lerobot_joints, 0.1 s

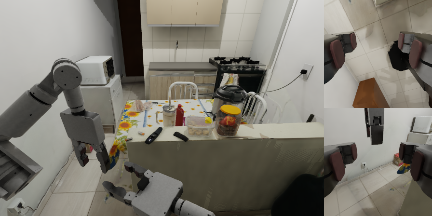R joints 132 -75 -1 97 -39 -28 -95, 496 192 91, 53 83 -17, 84 -55 -3, 101. L joints -153 -83 133 -88 -55 126 -40, 544 304 93, 0 -1 -100, -34 -94 1, 102. Torso joints 348. Base. Camera 52 0 666, 88 0 -48, 0 -100 0
{"right_j1.pos": 132.1, "right_j2.pos": -75.4, "right_j3.pos": -1.2, "right_j4.pos": 96.9, "right_j5.pos": -38.8, "right_j6.pos": -28.1, "right_j7.pos": -95.0, "right_grip.pos": 100, "left_j1.pos": -153.1, "left_j2.pos": -83.0, "left_j3.pos": 133.1, "left_j4.pos": -88.1, "left_j5.pos": -54.8, "left_j6.pos": 126.4, "left_j7.pos": -39.5, "left_grip.pos": 100, "t1.pos": 348.3, "forward.pos": 0.0, "left.pos": 0.0, "turn_left.pos": 0.0}

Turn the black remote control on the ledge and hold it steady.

{"right_j1.pos": 132.1, "right_j2.pos": -75.4, "right_j3.pos": -1.2, "right_j4.pos": 96.9, "right_j5.pos": -38.8, "right_j6.pos": -28.1, "right_j7.pos": -95.0, "right_grip.pos": 100, "left_j1.pos": -153.1, "left_j2.pos": -83.0, "left_j3.pos": 133.1, "left_j4.pos": -88.1, "left_j5.pos": -54.8, "left_j6.pos": 126.4, "left_j7.pos": -39.5, "left_grip.pos": 100, "t1.pos": 348.3, "forward.pos": 9.3, "left.pos": -3.8, "turn_left.pos": -0.3}
